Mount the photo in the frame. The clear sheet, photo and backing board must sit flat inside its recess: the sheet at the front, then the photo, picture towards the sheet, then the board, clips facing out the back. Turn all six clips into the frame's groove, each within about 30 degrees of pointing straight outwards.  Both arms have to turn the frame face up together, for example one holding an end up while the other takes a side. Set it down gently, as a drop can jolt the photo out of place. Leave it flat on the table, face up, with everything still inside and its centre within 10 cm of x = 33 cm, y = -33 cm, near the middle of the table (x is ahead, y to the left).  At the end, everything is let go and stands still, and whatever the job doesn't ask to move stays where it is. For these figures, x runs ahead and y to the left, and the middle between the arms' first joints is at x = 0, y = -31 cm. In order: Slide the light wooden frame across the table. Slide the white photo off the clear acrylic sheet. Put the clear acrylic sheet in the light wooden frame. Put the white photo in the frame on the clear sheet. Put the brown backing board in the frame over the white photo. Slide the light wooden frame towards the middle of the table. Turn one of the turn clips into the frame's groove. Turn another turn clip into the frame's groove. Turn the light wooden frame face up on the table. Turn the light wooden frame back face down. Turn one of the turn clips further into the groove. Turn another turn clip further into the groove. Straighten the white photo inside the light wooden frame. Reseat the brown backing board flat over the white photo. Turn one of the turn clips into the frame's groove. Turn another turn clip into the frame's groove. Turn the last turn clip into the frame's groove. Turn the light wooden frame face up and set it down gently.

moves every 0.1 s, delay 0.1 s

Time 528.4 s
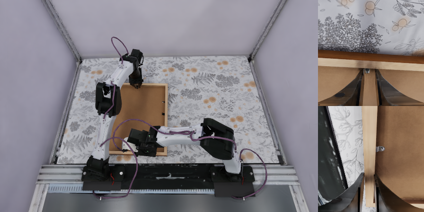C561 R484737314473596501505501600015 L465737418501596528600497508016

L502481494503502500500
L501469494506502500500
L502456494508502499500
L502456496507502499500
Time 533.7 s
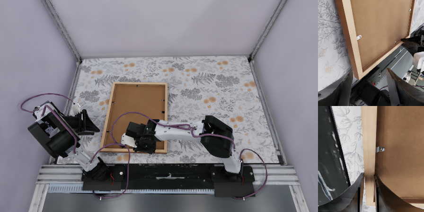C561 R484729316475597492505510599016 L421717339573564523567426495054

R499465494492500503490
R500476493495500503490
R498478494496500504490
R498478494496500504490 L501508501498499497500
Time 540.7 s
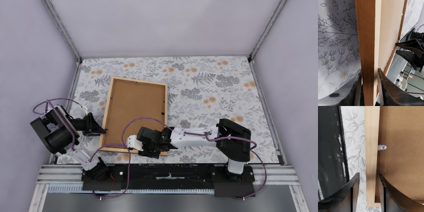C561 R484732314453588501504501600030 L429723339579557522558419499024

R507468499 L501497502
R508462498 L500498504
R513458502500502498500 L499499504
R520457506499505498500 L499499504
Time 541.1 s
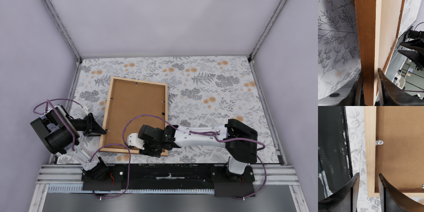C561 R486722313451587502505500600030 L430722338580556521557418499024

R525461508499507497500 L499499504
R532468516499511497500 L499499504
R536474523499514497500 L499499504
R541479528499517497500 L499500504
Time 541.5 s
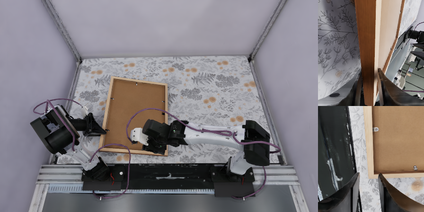C561 R494710317450586507514500599030 L430722338580556521557418499024

R532488520499513496500 L499500503
R535493518498512495500 L499500503
R537496517497513494500 L499501503
R544494521497515494500 L499501502
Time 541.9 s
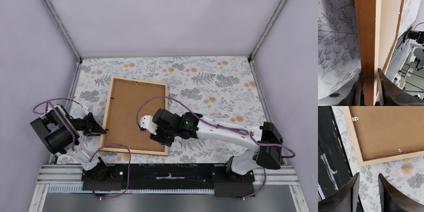C561 R501705322450586513525500597030 L430722339580556522557418499024

R535495517498513495500
R535493516498512496506 L503490500501498500490
R536495516497513495506 L507478499502497500490
R542494520496515495505 L510467497503495500490
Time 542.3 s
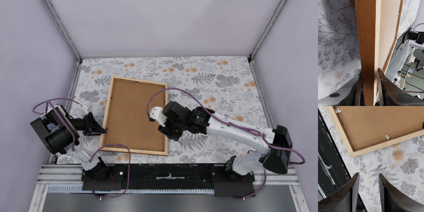C561 R511700329452585521539499592036 L430719339579556525558418499024

R535496516497512495500 L509472497502496499490
R534493515497512496500 L512471496501497498490
R534491516497513496500 L513472495500497498490
R537488520496515497500 L515469494501497499490
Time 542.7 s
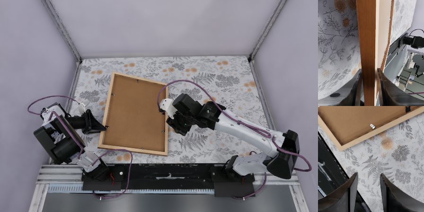C561 R521697335456586527552499586036 L433710339578555531558419498023

R537480525497519499500 L522458494502495499490
R532471526499521502500 L526452494502495499490
R521465526500522505506 L531451494502494501490
R515464525500524506506 L533451495503494503490
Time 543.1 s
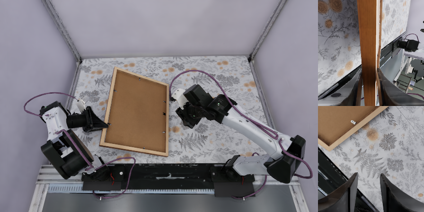C561 R529691342460585535566501575037 L440697338576554537559419498021

R504464523500524508507 L535456496503493508490
R498466522499525508500 L534459500504493513490
R489468521499525509500 L528466506504492516490
R483471522499525509500 L522470513505489516490
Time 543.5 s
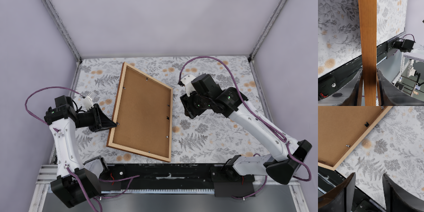C561 R529676349460578548582508556044 L455682329570561537567426494020

R478474521499525510500 L515474523507486515490
R473473519500525511500 L512476530509484516490
R472472519500525512506 L511478533511483516490
R471470521501526512506 L511478534512482516490
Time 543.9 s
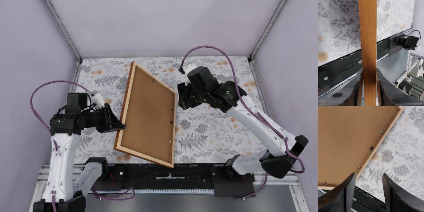C561 R522668352461573557590516541045 L463676327563568537575434493020

R472470522501527512506 L511479536513481515490
R472471522502527511500 L512478538515481515490
R473473521501527511500 L515476541518480515490
R475474521502527511500 L518475543520480516490
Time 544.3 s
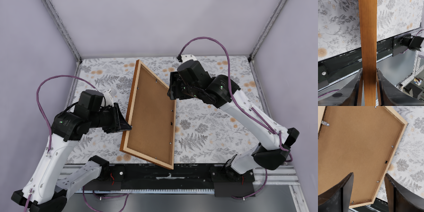C561 R510656358465564568593531519051 L471671324553575538583445493020

R476475522501527510505 L522475543522480517490
R478476522501527510505 L525474544524480518490
R486487517500521505500 L529475544525480519490
R497500511499515500500 L528478544526481518490
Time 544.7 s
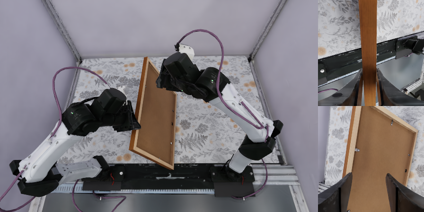C561 R502646362471557577590544502055 L482666323541581542590458491020

R505511506498509496500 L523482544526481516490
R506510505499506495500 L514486544525482513490
R503509505499504496500 L510488543525483512490
R502509505499503495500 L509489543524484511490
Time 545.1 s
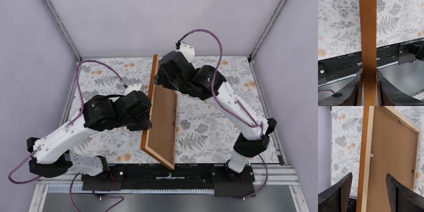C561 R503646363475558578590543497055 L488663323534582547594466491020

R500508504499502496500 L508489542524485511490
R499506504499501497500 L506490543524485510490
R499503502 L505491542523486510490
L504491541523486509490
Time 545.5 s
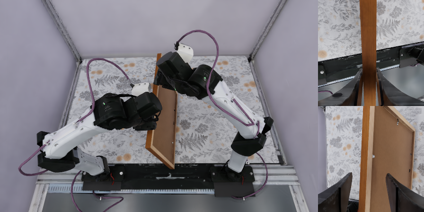C561 R503649364479560577592539494055 L492662323529582550595471491020

R500497500 L504491540523487509490
R500497500 L504491539523487509490
L502492539522488509490
L500492539522488508490
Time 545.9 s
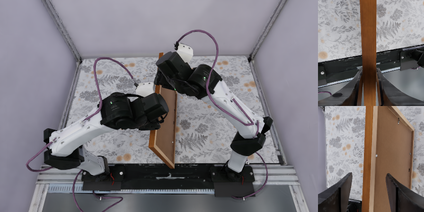C561 R503649364479560577592540494055 L495661324526581552596475492020

L497493539522488507490
L496493538521489506490
L496493538521489506490
L496493538521489506490
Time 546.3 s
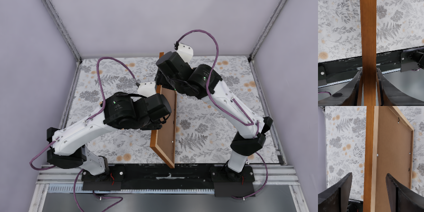C561 R503649364479560577592540494055 L495661324525581553597476492020

L496493537521489506490
L496493535520490505490
L494494531518491505490
L493494526515492505490
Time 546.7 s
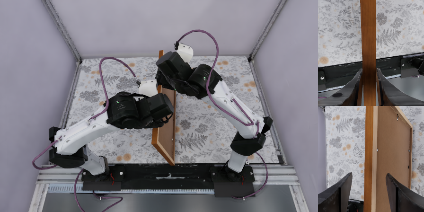C561 R503649364479560577592540494055 L496660328522577559597477494020

L491495522513493505490
L490495518511494504490
L490496514509495504490
L490496511507496504490
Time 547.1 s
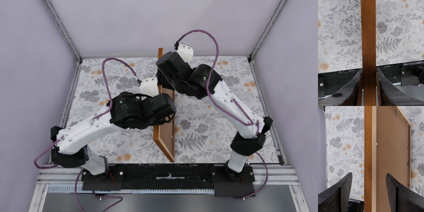C561 R503648364479560577592540494055 L497660331519574565597478496020

L490496508505497503490
L491496506504498503490
L492496505503499502490
L493497502502499502490
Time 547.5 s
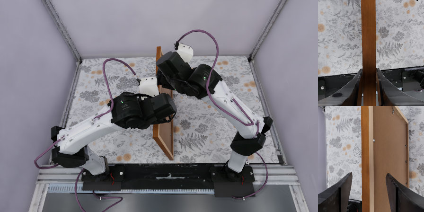C561 R503648364479560577592540494055 L496660333516572568598480498020

L495497500
L497498499
L498498498
L499498498
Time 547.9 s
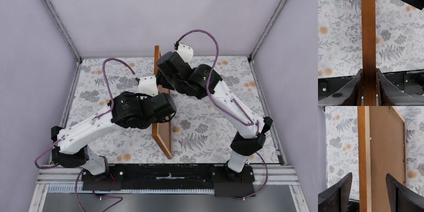C561 R503648364479560577592540494055 L495660334515571569598481498020

L499498498
L500498498
L500498498
L500498498
L500498498
L500498498
L501498498
L501498498
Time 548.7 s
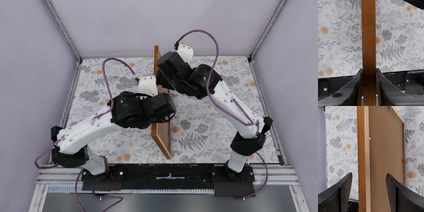C561 R503648364479560577592540494055 L494659334514571569598482498020

L502498499
L502499499
L503499499
L503499499
R494504506500499500500 L503499499
R488508512 L503499499
R484513518500498500500 L503499499
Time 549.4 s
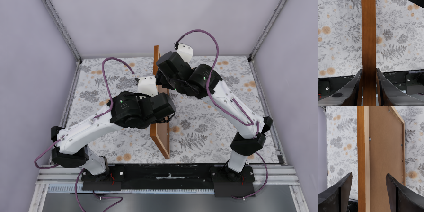C561 R503648364477559577591541495055 L494659334514571569598483498020

R480519523 L503499499
R481525525499498497500 L502499499
R484526524499498496500 L502499499
R487523520500498497500 L502499500
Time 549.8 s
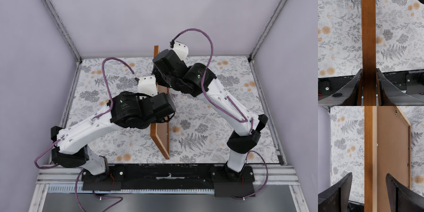C561 R498651369476558577590543496055 L494659334514571569598483498020

R492519514500499497500 L502499500
R493520513499499496495 L502499500
R495521511498499496495 L502499499
R495523512498499495500 L502499499
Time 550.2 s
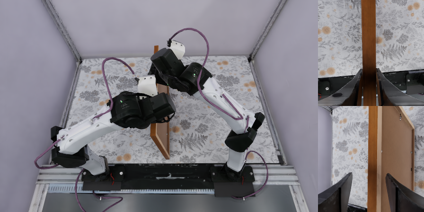C561 R496651372474557578590544498051 L494659334514571569598483498020

R495525513498499495500 L502499499
R495527513497499495500 L502499500
R494529513497499494500 L502499500
R495527511497500494500
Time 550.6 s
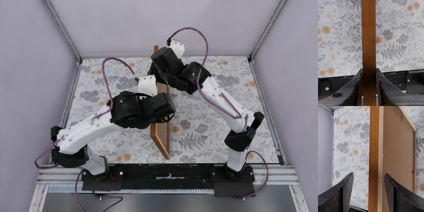C561 R496652374474556578589545498051 L494659334514571569598483498020

R496525508497500494500 L502499499
R497523506497500494500 L502499499
R498521505497500495500 L502499499
R499521505497500495500
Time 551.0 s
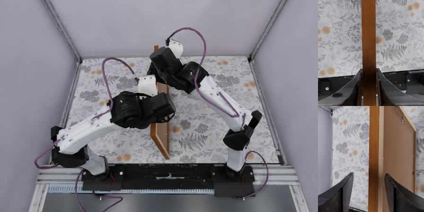C561 R495654375474557578590544498051 L494659334514571569598483498020

R499520505498500495495
R499519504498500495495
R499515503498500496490
R500507502499500498490
R502500501500500499490
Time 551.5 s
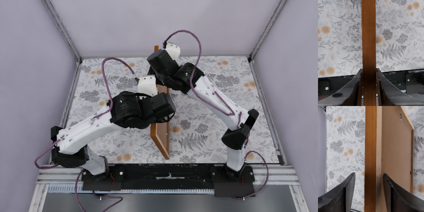C561 R494659376476560577592540497040 L494659334514571569598482498020

R502497500501500500490
R502497499501500500490
R501497499500500501490
R501496499500500501490
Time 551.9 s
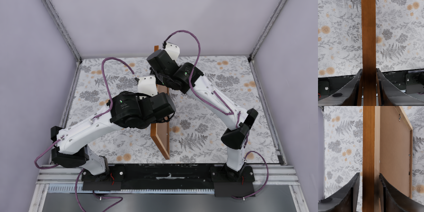C561 R495660377477560576592539497027 L494659333514571569598482498020

R501495499501500502490
R500494498501500502490
R500495498501500502495
R500495499501500502495
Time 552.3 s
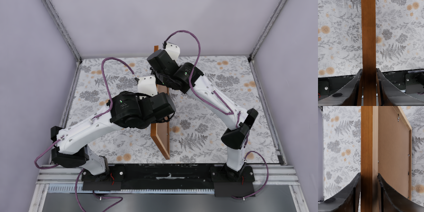C561 R495660377477560576592539497025 L494659333514571569598482498020

R500495500501500502495
R501495500501500501505
R500495499
R500495499
R500495499
R500495500
R501495500
R501495500
R501495500
R500495500
R500496500
R500496500
R501496500
R500496500 L500500501500500500533
R500496500 L500500501500500500533
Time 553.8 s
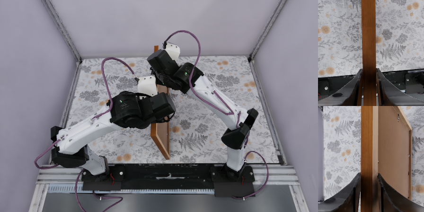C561 R495660377477560577592539497025 L494659333515571569598482498020

R500496500 L500500500500500500531
R500496500 L496505498499501503500
R500495500 L494509498499501506500
R500495500 L494509498499500506500
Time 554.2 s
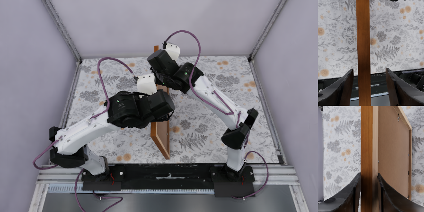C561 R495660377477560576592539497025 L496657334519569570597476498052

R500496500 L495509498499500506500
R500496500 L493501499503499504500
R500496500 L492493500508497503500
R500496500 L492484500512496500500
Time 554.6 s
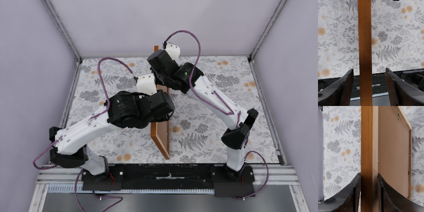C561 R495660377477560576592539497025 L495657334517569571598479497052

R500496500 L492477501515494498500
R500496501 L491471503516492495500
R500496501 L490467505518491494500
R500496501 L491473505514493494500
